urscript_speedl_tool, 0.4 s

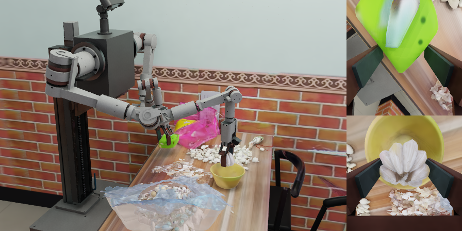R 232 798 1601, 0 100 0, -51 0 -86, 63. L -45 822 1877, 12 99 12, 68 1 -74, 62. Camera 904, 0 34 94, 100 0 0

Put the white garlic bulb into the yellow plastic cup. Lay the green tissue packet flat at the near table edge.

speedl(in_tool([0.001, -0.002, 0.000, 0.02, 0.01, -0.01]), a=5) # right
rq_move(85) # right
speedl(in_tool([-0.013, -0.008, 0.024, 0.00, 0.00, -0.01]), a=5) # left
rq_move(114) # left
